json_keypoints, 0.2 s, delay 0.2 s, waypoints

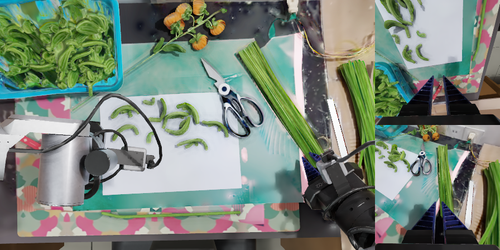R 234 -284 32, 60 38 -71, 53 -85 0, 17. L 242 157 77, 0 0 -100, -99 10 0, 26. Camera 252 -32 1020, 5 0 -100, 0 -100 0
{"right": {"points": [162.3, -329.5, 116.5, 224.6, -268.8, 31.8, 244.0, -299.9, 31.7]}, "left": {"points": [242.0, 157.6, 197.1, 219.7, 159.4, 77.1, 265.1, 154.7, 77.2]}}

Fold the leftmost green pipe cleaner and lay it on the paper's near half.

{"right": {"points": [165.9, -327.5, 112.1, 228.5, -267.3, 27.3, 247.4, -297.7, 27.3]}, "left": {"points": [243.2, 157.6, 198.0, 220.6, 159.5, 77.8, 266.9, 154.8, 78.1]}}
